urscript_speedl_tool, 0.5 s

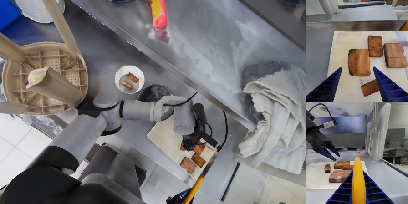R 303 684 -281, 63 -21 75, 76 1 -65, 19. L 344 691 -72, 55 70 -45, -63 1 -77, 70. Camera 760, 18 97 17, 98 -18 0

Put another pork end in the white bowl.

speedl(in_tool([0.000, 0.000, 0.000, 0.00, 0.00, 0.00]), a=5) # right
rq_move(255) # right
speedl(in_tool([-0.043, 0.005, 0.050, 0.01, -0.01, -0.01]), a=5) # left
rq_move(94) # left
